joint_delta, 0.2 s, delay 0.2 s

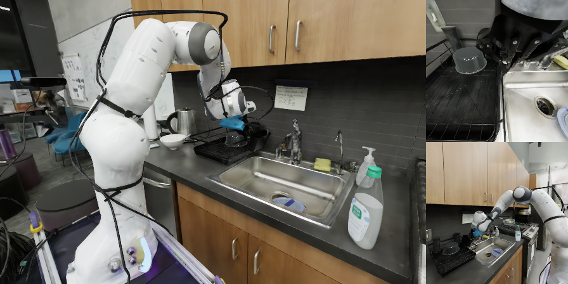R joints -3 33 15 -103 -32 159 34, 739 139 255, 42 0 -91, 1 -100 0, 9. Camera -157 -500 597, 67 68 -31, 70 -71 -4

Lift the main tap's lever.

R546348392363320549670499
